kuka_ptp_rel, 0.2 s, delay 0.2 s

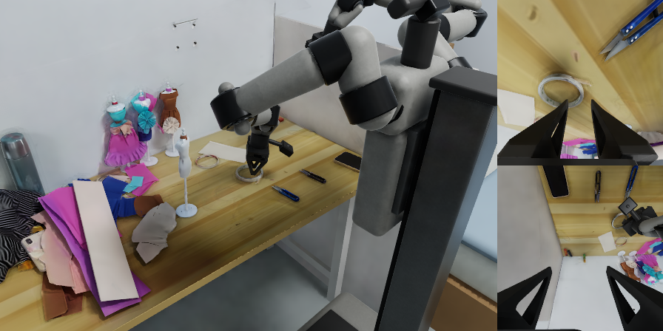R joints -35 83 -4 -140 -5 -46 -89, 369 -180 351, 30 -1 -95, 4 100 0, 89. L joints -56 34 -82 -102 -35 27 -69, 411 65 49, 11 12 -99, -74 67 0, 37. Camera -409 805 772, 63 -55 -54, -66 -75 0

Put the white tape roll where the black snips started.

R: GRIP(89.4)
L: PTP_REL {A1 1.06, A2 -0.90, A3 -0.06, A4 2.88, A5 -0.33, A6 -0.51, A7 0.97}
L: GRIP(38.2)
